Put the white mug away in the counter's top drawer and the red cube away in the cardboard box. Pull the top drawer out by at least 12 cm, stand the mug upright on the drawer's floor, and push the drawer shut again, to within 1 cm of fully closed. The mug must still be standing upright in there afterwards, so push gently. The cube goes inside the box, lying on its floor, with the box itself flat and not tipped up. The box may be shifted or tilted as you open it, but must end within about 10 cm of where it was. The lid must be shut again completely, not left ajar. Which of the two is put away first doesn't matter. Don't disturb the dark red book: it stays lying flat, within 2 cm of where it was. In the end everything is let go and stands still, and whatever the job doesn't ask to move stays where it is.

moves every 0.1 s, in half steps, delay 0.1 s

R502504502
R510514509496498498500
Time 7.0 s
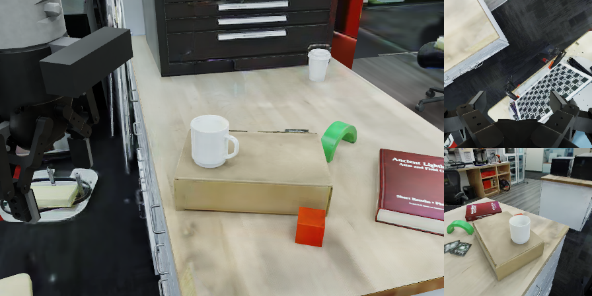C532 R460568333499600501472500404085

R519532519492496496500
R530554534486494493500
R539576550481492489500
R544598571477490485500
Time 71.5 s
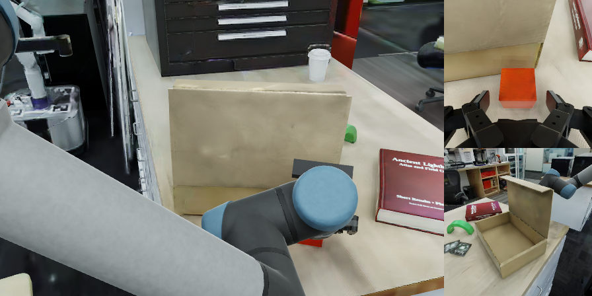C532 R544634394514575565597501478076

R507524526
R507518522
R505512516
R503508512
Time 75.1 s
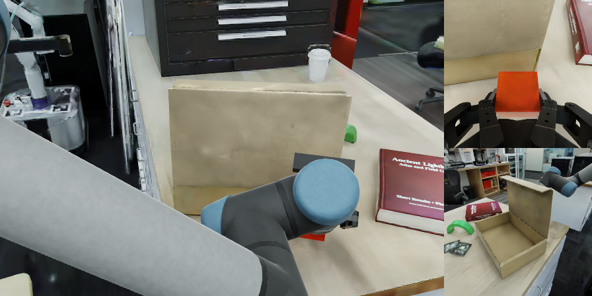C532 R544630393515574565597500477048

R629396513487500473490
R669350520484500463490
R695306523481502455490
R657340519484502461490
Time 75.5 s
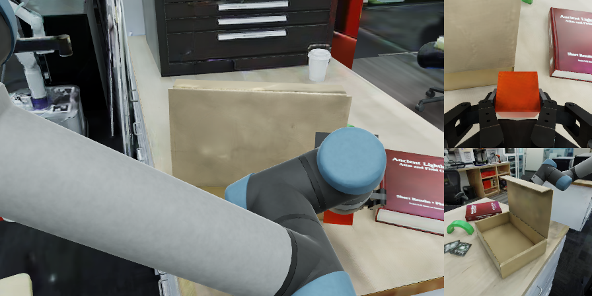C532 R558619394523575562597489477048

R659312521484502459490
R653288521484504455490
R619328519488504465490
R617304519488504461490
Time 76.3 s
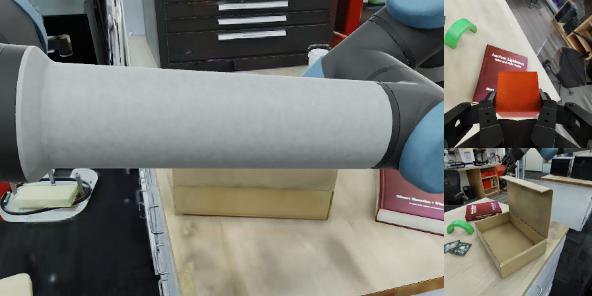C532 R591571397550570552586455477048

R536396508495504482490
R520440507497502488490
R510472507
R506490506
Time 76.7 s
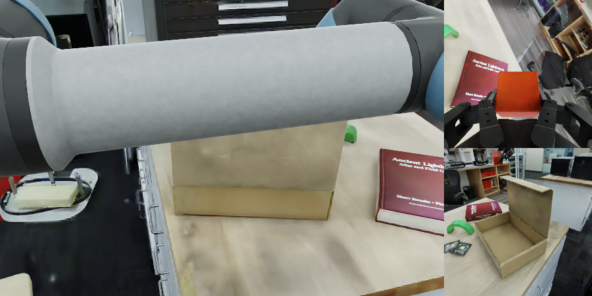C532 R596556398557566549581446477048

R504498506
R504502506
R502502504
R502502504
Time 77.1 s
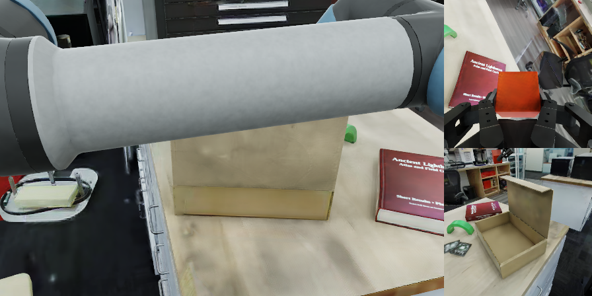C532 R597555398558565548581445477048

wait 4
R496502502500500502490
R487508513502504504490
R474516533504508508490
R457528554507514512490
R436538577509520519490
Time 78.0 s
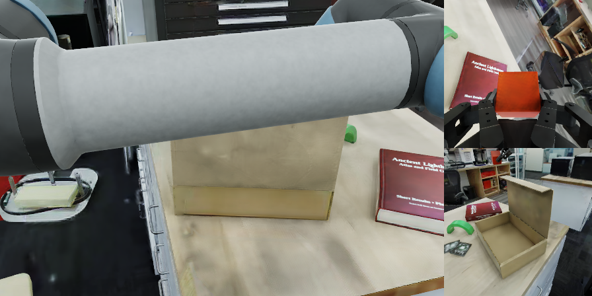C532 R596556400558566548581447476048

R414546597511526521490
R393556614513530525490
R373564627515536527490
R354570634516540529490
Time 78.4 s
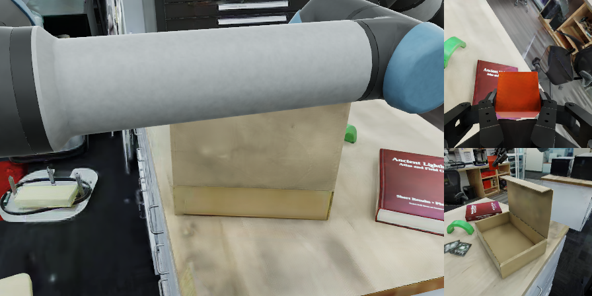C532 R587562411556569545582455466048

R336574637518544529490
R320578636520548529490
R304578631521550527490
R295578625521552525490
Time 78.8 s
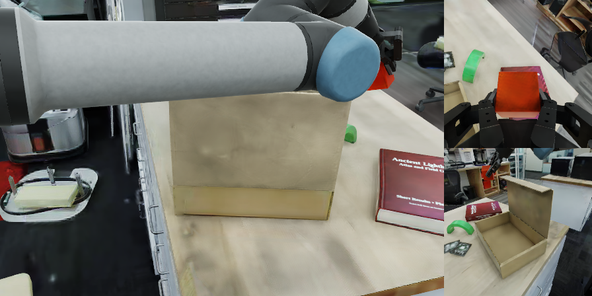C532 R572570426555572541580466451048

R285578612521554523490
R282574600521554521490
R283570586521554517490
R288566572521552515490
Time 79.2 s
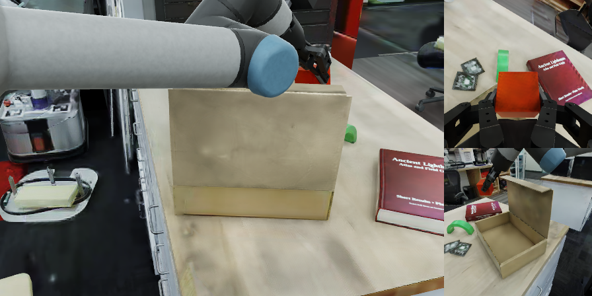C532 R544582443556575535569481430048

R295560557521548511490
R307554543522544509490
R322546532520540507490
R343538521518536505490
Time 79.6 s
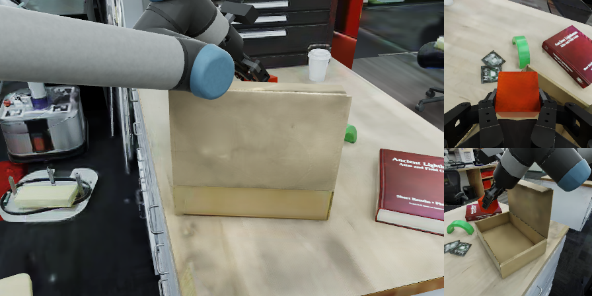C532 R520590451558576529554491416048

R365532514516532503490
R391524508514526503490
R422516502510518501490
R450508499506512500490
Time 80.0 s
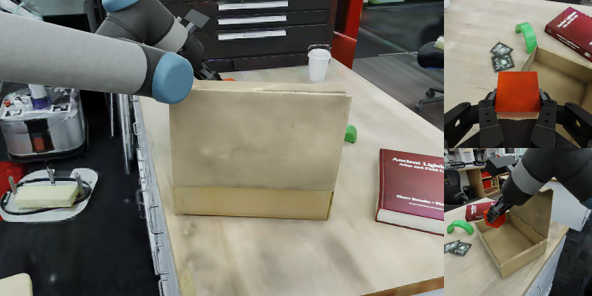C532 R503594454561575526542498409048

R470502496504506500490
R484500497
R490498495
R494496496
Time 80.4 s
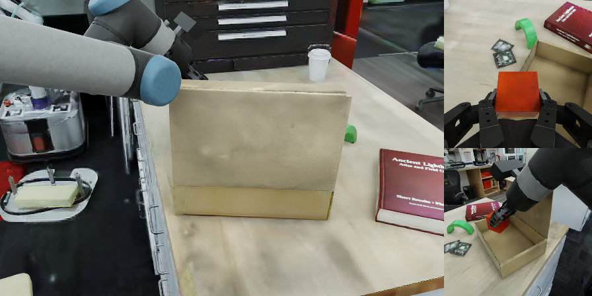C532 R498595454562575526539500408048

R496496496
R498496496
hold
hold
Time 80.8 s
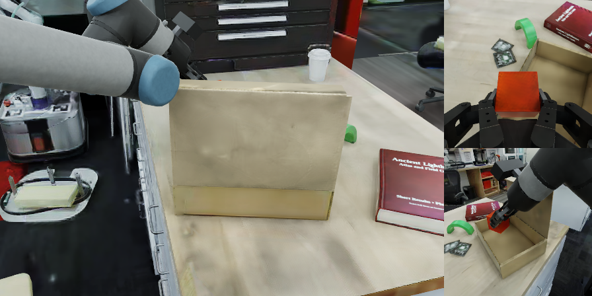C532 R498595454562574526539500408048

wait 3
R498512500
R496524498
R492536496
R490546495
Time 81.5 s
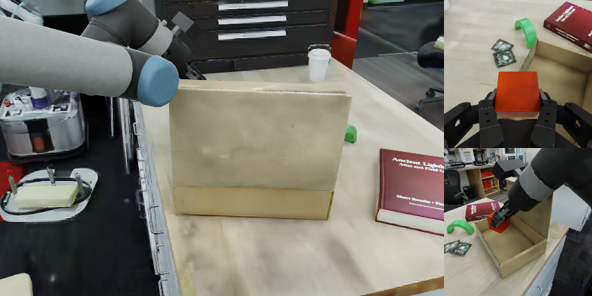C532 R498595453562574526539500408048

R488552495
R488554495
R488556495
R488552495
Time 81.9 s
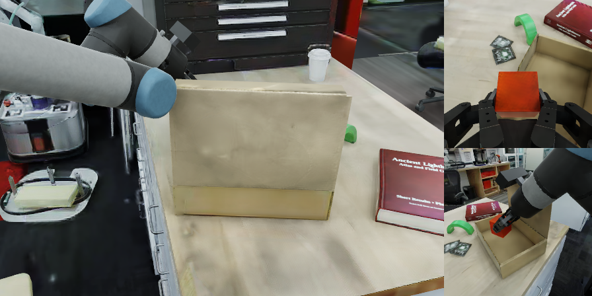C532 R496600452562574526539500408048

R492552494
R496552492
R500554492500502500490
R505554490
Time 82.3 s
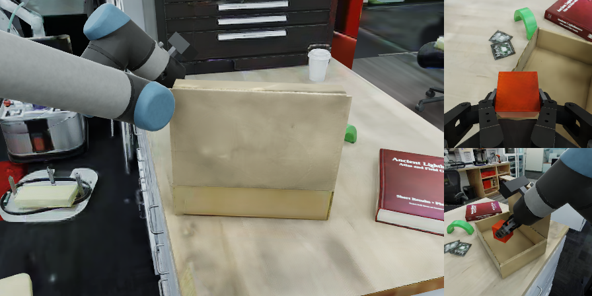C532 R495605452562574526539500408048

R507556488500502498490
R509556488
R509556486
R509550488
